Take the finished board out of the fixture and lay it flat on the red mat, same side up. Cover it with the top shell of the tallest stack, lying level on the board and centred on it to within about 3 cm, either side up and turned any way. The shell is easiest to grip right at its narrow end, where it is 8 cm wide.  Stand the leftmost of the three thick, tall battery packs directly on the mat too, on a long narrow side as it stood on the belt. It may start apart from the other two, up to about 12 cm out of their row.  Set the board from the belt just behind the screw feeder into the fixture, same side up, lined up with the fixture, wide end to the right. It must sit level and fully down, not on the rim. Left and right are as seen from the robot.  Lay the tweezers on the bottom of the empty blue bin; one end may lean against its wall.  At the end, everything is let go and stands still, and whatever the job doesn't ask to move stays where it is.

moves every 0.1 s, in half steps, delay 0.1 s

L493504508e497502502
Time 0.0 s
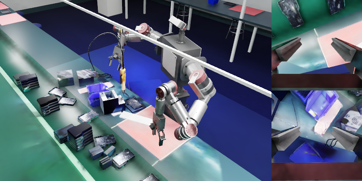C535 R452784747470594487415479549082e472742804 L536785529499600498465501594082e574738503

R502500496 L473514531504506502500e486506511
R503500495 L450528560507514505500e473512521
L428542590509520508500e459518532
L412552618510526513500e449522545
L403560642510532515500e442526556
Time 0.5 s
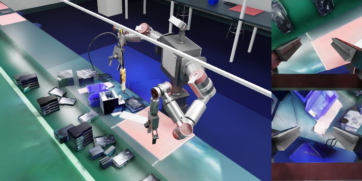C535 R452784747470594487416479549082e472742804 L525792542495600502476497597082e568740508

L402564666509540518500e436526568
L406564688509546521500e435526579
L417560708510552525500e437524588
L430552725511556530500e442522594
L455542734509560531500e448520599
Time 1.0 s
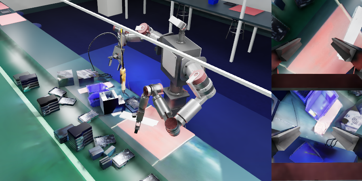C535 R452784747470594487415479549082e472742804 L502809587480597514518489598082e553747526

L478530738509562531500e455516601
L502520732510562533500e465512598
L524510715512560531500e474510589
L540502690509556528500e482506580
L545498658507546522500e486504570
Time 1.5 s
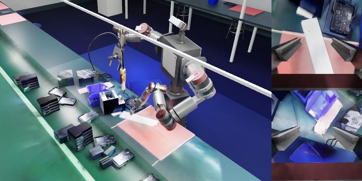C535 R452784747470594487415479549082e472742804 L501817643468587537568495573082e544750548

L541494618508534517500e492502552
L527494570506520511500e495500529
L509494528502508503500e497498512
L500494510
L497494505
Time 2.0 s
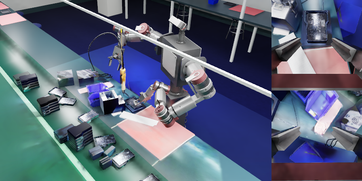C535 R452784747470594487415479549082e472742804 L508817663468582547583500556082e542751558

L497496505
L498496504
L498496504
L498496504
L498498501
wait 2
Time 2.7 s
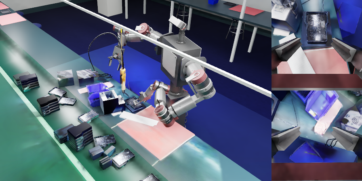C535 R452784747470594487415479549082e472742804 L508816664468582547583500556082e543751559

hold
L498522504e507510502
L495566509e522528508
L497578510e526532510
L504544505e515518506
L504510502
hold
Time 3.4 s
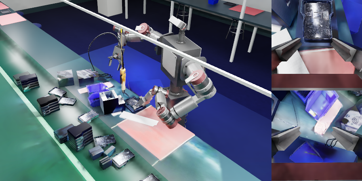C535 R452784747470594487415479549082e472742804 L507828665468582547582500557082e546755560

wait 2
L501502502
L501504502
L504504502
L503504500
L500504500
L500504500
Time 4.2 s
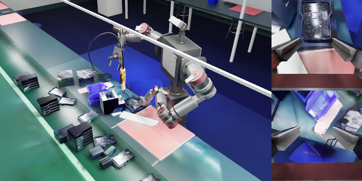C535 R452784747470594487415479549082e472742804 L507828665468582547583500556082e546756560

L500506500
L500504500
L500504500
L500506500
L500500500
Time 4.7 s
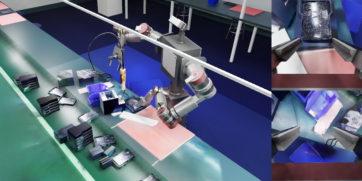C535 R452784747470594487415479549082e472742804 L507829666468582547583500556083e546756560

L500500500
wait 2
L500504500
L500506500
L500492500
L498478501
L497484502
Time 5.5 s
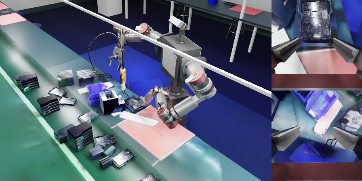C535 R452784747470594487415479549082e472742804 L507828666468582547583500556084e546756560

L495494504
L497500502
L498500504
L498500504
hold
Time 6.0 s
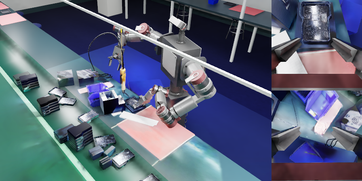C535 R452784747470594487415479549082e472742804 L507827666468582547583500556083e545755561

hold
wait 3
L494502505
L489504509
L487504513
L488502517
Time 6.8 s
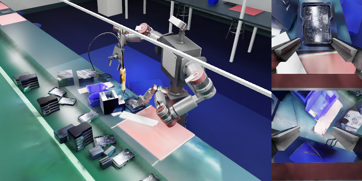C535 R452784747470594487415479549082e472742804 L505827668468582547583500556083e545754563

L489500521
L486500521
L486502521
L486504521
L488504520
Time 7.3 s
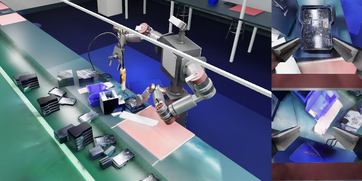C535 R452784747470594487415479549082e472742804 L502828672468582547583500556084e544753568

L489502519
L493500511501498502460
L498498504501498502460
L500500500500500500460e493490501
Le492490499
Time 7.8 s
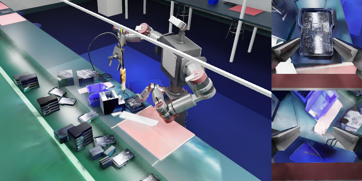C535 R452784747470594487415479549082e472742804 L500829675467582547582500557083e543752571

hold
L500480497
L502462496
L522440470
L544426440
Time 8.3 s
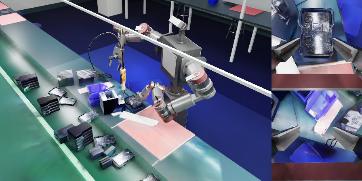C535 R452784747470594487415479549082e472742804 L502823675468582548583500556083e542750569

L550424425
L548424425
L525456455
L505490483
hold
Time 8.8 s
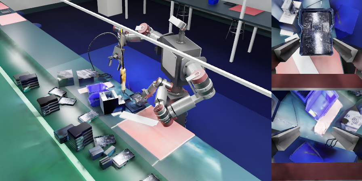C535 R452784747470594487415479549082e472742804 L511807661467582547582500557083e541748556

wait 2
L502504496e500500497
L502508486500502497490e508508484
L502516470502502493490e521520466
L504526453504500489490e535530447
L506534437506502488490e549536433
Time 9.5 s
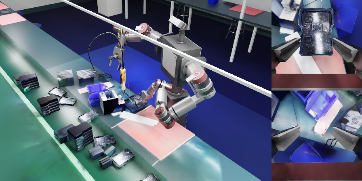C535 R452784747470594487415479549082e472742804 L511810656470582548583498555083e544750551

L508540423506502488490e563538422
L508544407507498489490e577536417
L510544393508498491490e590530411
L513546380505498493490e598520411
L516544371e603510414
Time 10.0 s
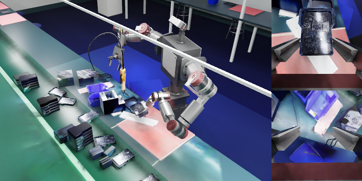C535 R452784747470594487415479549082e472742804 L513819635477581554585489552083e562758531

L517540367500498500490e605498420
L521534364498498504490e606486424
L523528367497500505490e599476432
L525522376492500506490e587468442
L522514391492500506490e573466453
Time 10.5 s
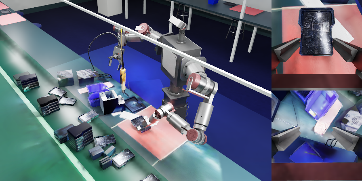C535 R452784747470594487415479549082e472742804 L517826602474581553586493551083e587756512

L520510408492502506490e558468464
L515506432495500504490e543474474
L510504461496500501490e524484486
L506502485e509494495
hold
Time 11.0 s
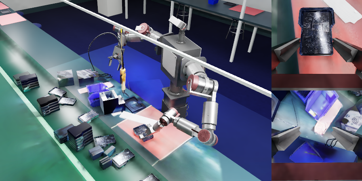C535 R452784747470594487415479549082e472742804 L520828584472582549586500550083e598750505

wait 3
L501502502
L500504500
L500504500
L501504502
L500504500
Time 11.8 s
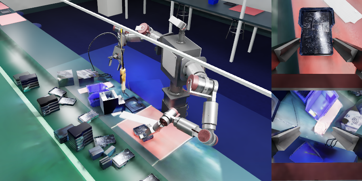C535 R452784747470594487415479549082e472742804 L520828584471582549586500550083e599750505

L500504500
L500502500500500500514
hold
hold
hold
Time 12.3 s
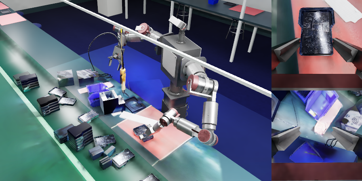C535 R452784747470594487415479549082e472742804 L520829584471582549586500550084e599750505

hold
L500504500
L500506500
L500504500
L500504500
L500504500
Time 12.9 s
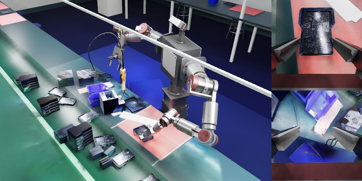C535 R452784747470594487415479549082e472742804 L520829584472582549586500550084e599751505

L500504500
L500504500
L500506500
L500506500
L500506500
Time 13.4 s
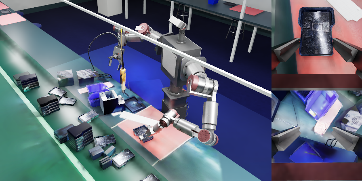C535 R452784747470594487415479549082e472742804 L520831584471582549586500550084e599751505

L500504500
L501504502
L500506500
L500506500
L502504499
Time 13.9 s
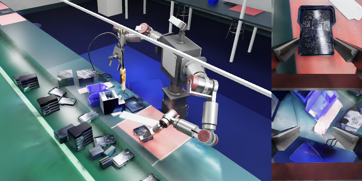C535 R452784747470594487415479549082e472742804 L520832584471582549586500550084e599751506

L502504499
L500506500
L500506500
L501504502
L500506500
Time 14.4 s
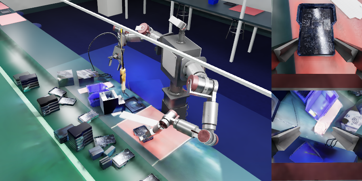C535 R452784747470594487415479549082e472742804 L520833584471582549586500550084e599752506

L500500500
L500500500
L494504499
L500500500
L492504499
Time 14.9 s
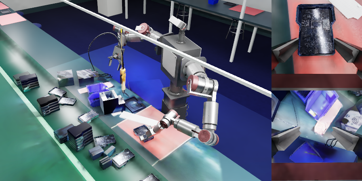C535 R452784747470594487415479549082e472742804 L521833585472582550587500550085e600751506

L496502501
L500500500500500500500
L500500500500500500500
L489494499
L500482500
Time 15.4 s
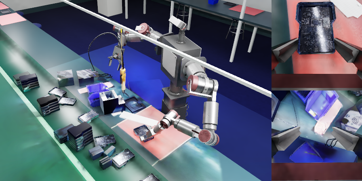C535 R452784747470594487415479549082e472742804 L522833584472582550587500549085e600751506

L490476497
L494484499
L499496498
hold
hold
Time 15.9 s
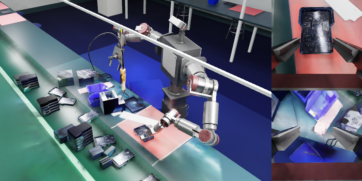C535 R452784747470594487415479549082e472742804 L522830584472582549587500550084e600750505

L500490500
L500482500
L499470498
L499460498
L499454498
L499454498
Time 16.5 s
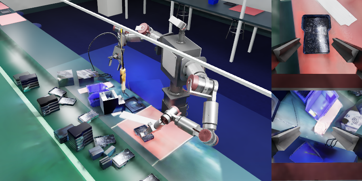C535 R452784747470594487415479549082e472742804 L522823585472582550587500550084e599748504

L499472498
L499492498
hold
hold
L492500496500498500500e498502501
L468502485498490501500e491510507
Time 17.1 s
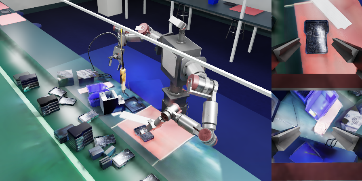C535 R452784747470594487415479549082e472742804 L522818584472582549587500550084e598747503

L437502471494480502500e480522516
L408500458492472503500e467532526
L384494446492464506500e459540535
L370490434493454508500e451544544
L364484427495446507500e441546554
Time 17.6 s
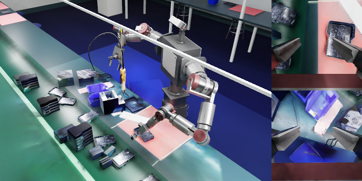C535 R452784747470594487415479549082e472742804 L500819572459584535571505571084e591754509

L365478423498440504500e431544564
L372472425501434504500e423538573
L388472428504430502500e421532580
L407474436506430501500e418524587
L426474448507428499500e419514591
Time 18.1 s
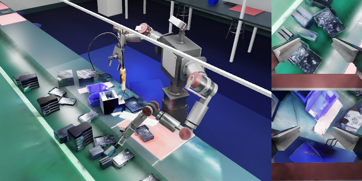C535 R452784747470594487415479549082e472742804 L469814550445583504517506598084e574763526

L448476462509430498500e423506593
L467478480508434497500e429498594
L484482492508438497500e438490592
L495480504506446498500e448486586
L504480512503452498500e457484577
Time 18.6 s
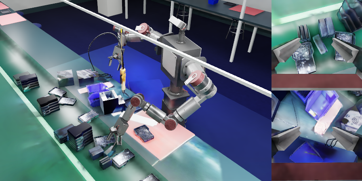C535 R452784747470594487415479549082e472742804 L460809540454585476455500589084e556764548

L509482518500460497500e463482570
L510482520500470497500e473484557
L511486517502478499500e482486542
L506490511500488500500e491492525
L502496506e496496511
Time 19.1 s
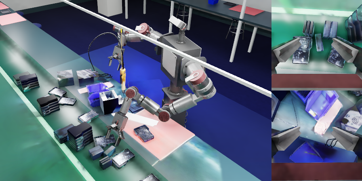C535 R452784747470594487415479549082e472742804 L463805543464586464430500571084e548760562

hold
hold
hold
hold
L498512504502496499468
L498522507505492496468
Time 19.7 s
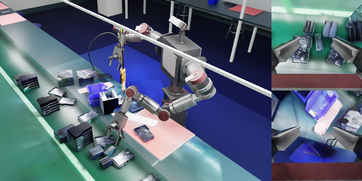C535 R452784747470594487415479549082e472742804 L463806543465586464429501570080e548760564

L500524510505492496478
L499524511505494496500
L499526511505494496500e489486486
L497524510505492496500e488484484
L500524503503494495500
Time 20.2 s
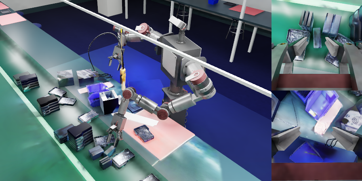C535 R452784747470594487415479549082e472742804 L463812546471589466424500565053e546758564

L498524507503494495500
L495526504503494498500
L494526502503496498500
L495526497e496494485
L493524495e498494481
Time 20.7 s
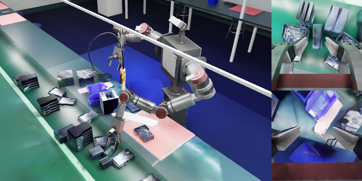C535 R452784747470594487415479549082e472742804 L462819547475591467421501561053e544756564

L495524487
L496524488
L497514492500500500460
L500506497500500500460
L500502500500500500460
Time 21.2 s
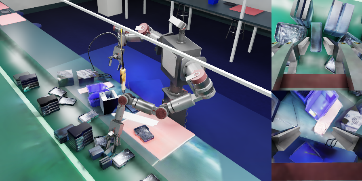C535 R452784747470594487415479549082e472742804 L461824545475591467421500561036e544755562

L500500500500500500471
L500500500500500500471
L500500500500500500471
L505480503
L507462509
L518446526
